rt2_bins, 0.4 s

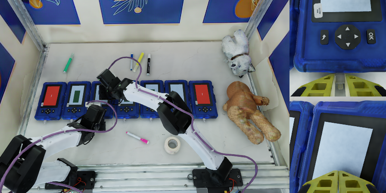R 395 194 40, 37 49 -79, 23 -87 -44, 0. L 263 214 23, 60 0 -80, 0 -100 0, 10. Camera -159 -6 970, 50 0 -87, -1 -100 -1

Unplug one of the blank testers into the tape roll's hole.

0 128 129 130 128 127 127 255 109 132 155 133 128 133 255
